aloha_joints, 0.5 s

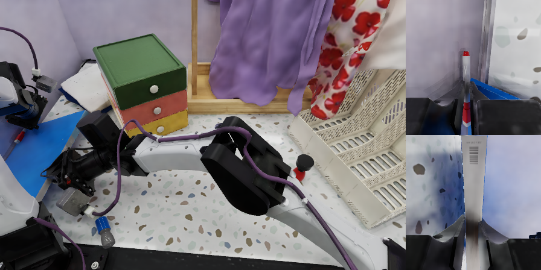R joints 68 156 124 6 -47 -101, 162 382 72, -45 84 -30, 0 33 94, 18. L joints 31 113 58 10 -6 40, 375 579 18, 54 46 -71, 5 -86 -51, 8. Camera -111 8 568, 66 4 -75, 8 -100 2
[0.541, 1.966, 1.009, 0.169, -0.113, 0.699, 0.10, 1.191, 2.718, 2.160, 0.101, -0.813, -1.765, 0.20]

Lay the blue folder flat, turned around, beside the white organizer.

[0.598, 1.677, 0.909, -0.107, -0.054, 0.727, 0.00, 1.191, 2.718, 2.160, 0.096, -0.812, -1.770, 0.00]
